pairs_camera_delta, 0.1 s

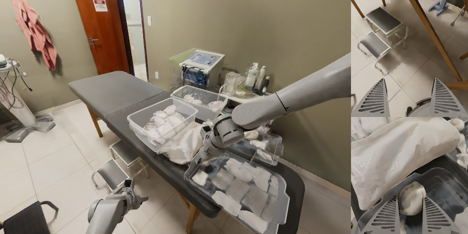R 142 222 722, -6 55 83, 96 -20 21, 59. L -222 459 802, -2 42 91, 100 -1 3, 119. Base. Camera 648, 2 -81 -59

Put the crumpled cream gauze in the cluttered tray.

R: position x=+0 y=+0 z=+0 grip=-6 | L: position x=+0 y=+0 z=+0 | base forward=+0 left=+0 turn_left=+0.0
